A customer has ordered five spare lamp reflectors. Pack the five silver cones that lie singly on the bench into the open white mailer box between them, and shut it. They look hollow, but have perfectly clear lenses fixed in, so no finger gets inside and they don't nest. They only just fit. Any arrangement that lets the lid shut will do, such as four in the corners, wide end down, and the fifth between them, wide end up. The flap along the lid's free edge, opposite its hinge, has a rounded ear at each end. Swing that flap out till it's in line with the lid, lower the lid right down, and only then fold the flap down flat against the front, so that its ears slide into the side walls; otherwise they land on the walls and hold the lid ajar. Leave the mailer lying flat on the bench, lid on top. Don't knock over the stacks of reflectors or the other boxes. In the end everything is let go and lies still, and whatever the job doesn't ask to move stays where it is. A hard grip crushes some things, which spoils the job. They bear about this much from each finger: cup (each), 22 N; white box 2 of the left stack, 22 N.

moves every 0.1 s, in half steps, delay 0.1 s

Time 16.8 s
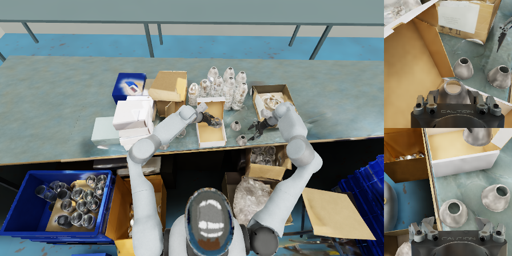C555 R585785432453588505511500599079e609690345 L536777454564569533548498412057e438705357

R469550500500498503493 L501552502
R473540499498498501493 L503550503
R478524502500498500493 L500552503
R486514501501500502494 L500550503
R491504502501500502493 L500540503
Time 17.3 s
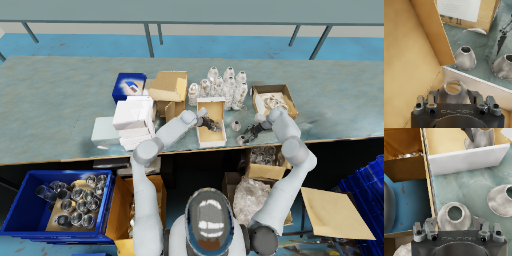C555 R580795432453588505510500599068e607694348 L536789454563570533547499412057e441711358

R494500499500500500493 L499532506
R494498499500500500493 L499518506
R494498499500498500493 L500514503e498520501
R497498500500498500493 L501506502500500500514e497516500
R498498501501498502493 L500500500499498498505
